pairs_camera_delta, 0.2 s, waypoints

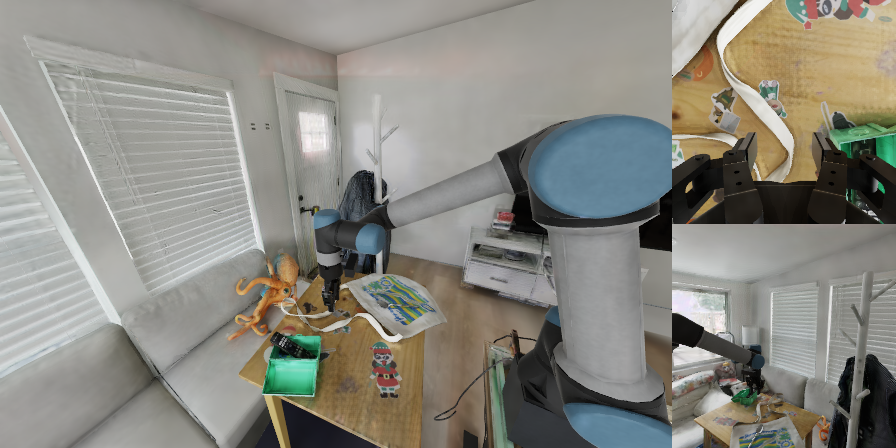R -7 249 680, 7 93 36, -24 36 -90, 46. Camera 617, -6 -93 -36

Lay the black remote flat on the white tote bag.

position x=-106 y=+15 z=-41 rotation rx=+0.1 ry=+1.9 rz=+0.8 grip=+7
